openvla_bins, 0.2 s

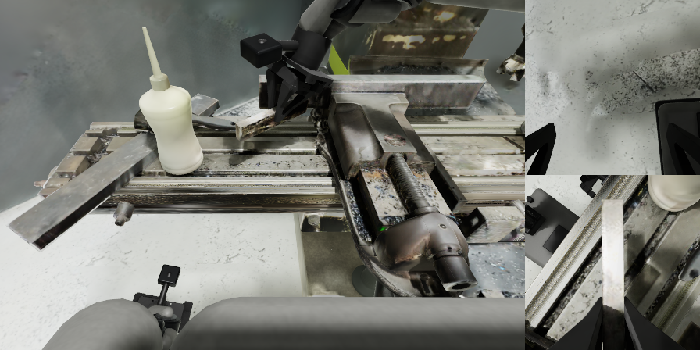R 24 -108 450, -39 75 53, -59 -65 48, 15. L -251 342 670, -17 26 95, 97 23 10, 89. Base. Camera 362, 1 -69 -72

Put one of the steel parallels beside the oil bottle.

92 131 144 130 97 103 0 128 128 128 128 128 128 253 128 128 128
